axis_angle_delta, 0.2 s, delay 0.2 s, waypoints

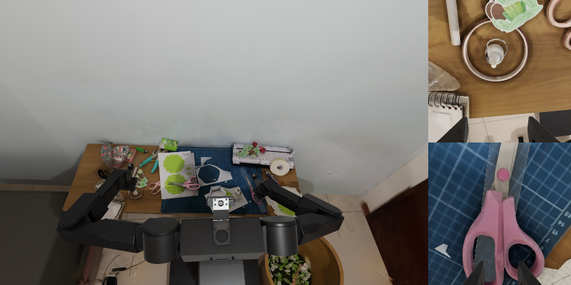R 341 -260 44, 13 7 -99, 49 -87 0, 26. L 363 463 116, 1 0 -100, -17 -99 0, 45. Camera -197 48 1354, 57 -4 -82, -4 -100 2

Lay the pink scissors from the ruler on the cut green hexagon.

right position: -0.3 -0.1 -1.4; rotation: -0.28 0.95 -0.15 0.7; gripper: 2.7
left rotation: -0.58 0.04 0.81 0.4; gripper: 4.6
